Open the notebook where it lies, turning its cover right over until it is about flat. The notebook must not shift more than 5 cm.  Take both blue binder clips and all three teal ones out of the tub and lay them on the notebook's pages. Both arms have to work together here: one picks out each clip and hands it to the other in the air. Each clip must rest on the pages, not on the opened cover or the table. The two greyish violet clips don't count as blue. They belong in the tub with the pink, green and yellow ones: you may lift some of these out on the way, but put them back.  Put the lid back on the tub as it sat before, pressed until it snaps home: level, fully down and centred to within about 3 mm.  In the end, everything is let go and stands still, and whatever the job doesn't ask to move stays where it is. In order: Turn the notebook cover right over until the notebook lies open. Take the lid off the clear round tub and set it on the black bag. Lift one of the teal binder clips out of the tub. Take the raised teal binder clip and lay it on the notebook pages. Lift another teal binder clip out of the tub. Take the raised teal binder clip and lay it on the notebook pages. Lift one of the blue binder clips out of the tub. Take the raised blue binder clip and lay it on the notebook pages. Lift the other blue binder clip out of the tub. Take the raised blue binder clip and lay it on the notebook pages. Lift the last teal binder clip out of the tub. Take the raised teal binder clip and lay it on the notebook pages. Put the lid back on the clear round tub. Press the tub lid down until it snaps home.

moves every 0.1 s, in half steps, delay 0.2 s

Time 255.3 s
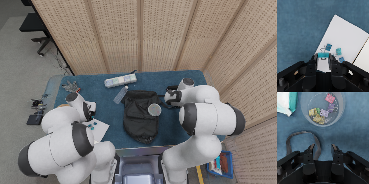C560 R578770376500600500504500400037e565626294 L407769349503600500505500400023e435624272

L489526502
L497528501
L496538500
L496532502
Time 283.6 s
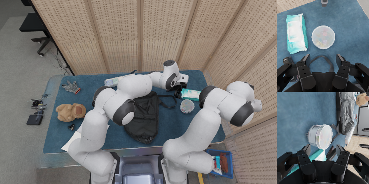C560 R629759368423558527445418518060e594644317 L581744386540591486467500406060e472648320

hold
hold
hold
hold
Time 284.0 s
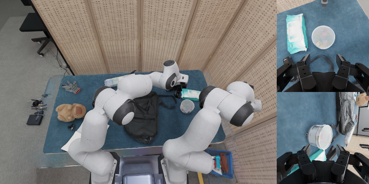C560 R629759368423558527445418518060e594644317 L581744386540591486467500406060e472648320

hold
hold
hold
hold
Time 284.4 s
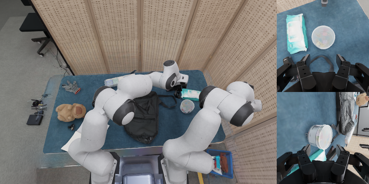C560 R629758368423558527445418518060e594644317 L581744386540591486467500406060e472648320

done
